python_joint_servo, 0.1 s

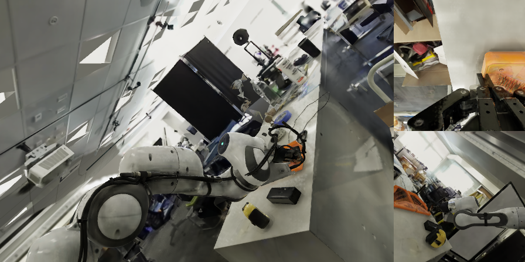R joints -13 44 14 -97 -26 174 10, 802 31 24, 56 7 -83, -13 99 0, 3. Camera 232 -531 442, 55 83 -8, 52 -41 -75
arm.servo_j([-0.229, 0.772, 0.249, -1.701, -0.446, 3.033, 0.181])
arm.gripper.move(0.003)

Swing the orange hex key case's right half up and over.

arm.servo_j([-0.177, 0.750, 0.194, -1.707, -0.469, 3.024, 0.217])
arm.gripper.move(0.000)
